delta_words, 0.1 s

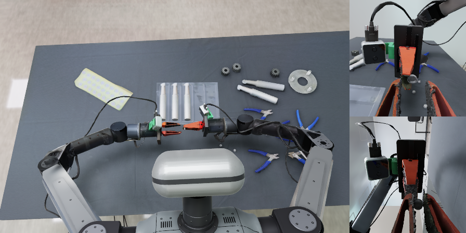R 31 988 372, -100 0 -4, 0 100 0, 9. L -6 986 368, 100 0 3, 3 0 -100, 22. Camera 1165, -2 92 39, 100 2 0

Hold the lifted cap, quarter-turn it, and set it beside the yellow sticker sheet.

R right 0 close 9 L right 7 down 2 away 1 tipaway 0 close 1
